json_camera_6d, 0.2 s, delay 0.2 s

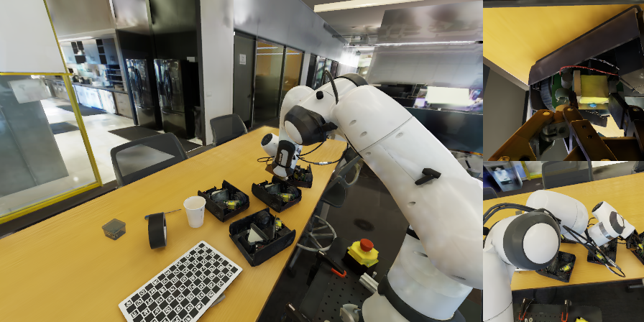R 315 69 1112, 58 49 65, -54 -36 76, 35. Camera 603, 4 -91 -42
{"arm": {"position": [0.315, 0.069, 1.112], "rotation": [-0.606, 0.793, -0.061, -0.543, -0.357, 0.760], "gripper": 0.035}}

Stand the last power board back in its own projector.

{"arm": {"position": [0.312, 0.081, 1.122], "rotation": [-0.613, 0.788, -0.055, -0.547, -0.374, 0.749], "gripper": 0.000}}
